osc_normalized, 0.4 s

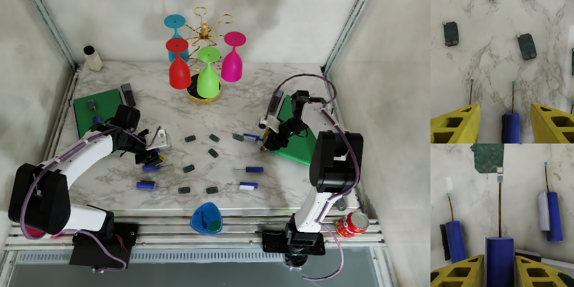R 327 -212 89, -1 56 -83, 97 -19 -14, 22. L 258 151 99, 19 -57 -80, -97 -24 -6, 40. Camera -175 -30 946, 49 0 -87, 4 -100 3

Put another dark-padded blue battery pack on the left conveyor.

[0.058, -0.160, 0.063, -0.001, 0.017, -0.369, 1.00, -0.002, 0.186, -0.123, 0.067, 0.008, -0.019, 0.14]
